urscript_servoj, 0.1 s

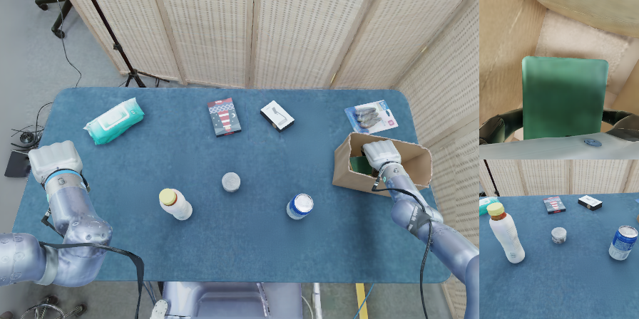R joints 46 -78 14 -51 -39 15 -37, 519 -441 72, -17 -2 -98, 98 12 -17, 57, tips -11 95 114, -24 145 132, -26 82 77, -42 82 68, -57 81 56. L joints -83 -51 -13 -118 -49 86 60, 407 353 276, 0 0 -100, 85 53 0, 68, tips 9 85 124, 24 144 140, 34 78 102, 40 80 69, 56 80 59. Camera 226 -22 854, 37 0 -93, 2 -100 1
servoj([0.7959, -1.3633, 0.2392, -0.8831, -0.6843, 0.2562, -0.6491]) # right
rq_move(112) # right
set_thumb([-0.011, 0.095, 0.114]) # right
set_index([-0.024, 0.145, 0.132]) # right
set_middle([-0.026, 0.082, 0.077]) # right
set_ring([-0.042, 0.082, 0.068]) # right
set_little([-0.057, 0.081, 0.056]) # right
servoj([-1.4556, -0.8937, -0.2281, -2.0545, -0.8578, 1.5045, 1.0418]) # left
rq_move(91) # left
set_thumb([0.009, 0.085, 0.124]) # left
set_index([0.024, 0.144, 0.140]) # left
set_middle([0.034, 0.078, 0.102]) # left
set_ring([0.040, 0.080, 0.069]) # left
set_little([0.056, 0.080, 0.059]) # left

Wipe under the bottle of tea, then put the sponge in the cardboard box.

servoj([0.7823, -1.3944, 0.2572, -0.8524, -0.7147, 0.2487, -0.6419]) # right
rq_move(224) # right
set_thumb([-0.011, 0.095, 0.115]) # right
set_index([-0.024, 0.144, 0.132]) # right
servoj([-1.4489, -0.8844, -0.2252, -2.0573, -0.8515, 1.4980, 1.0435]) # left
rq_move(73) # left
set_thumb([0.009, 0.086, 0.124]) # left
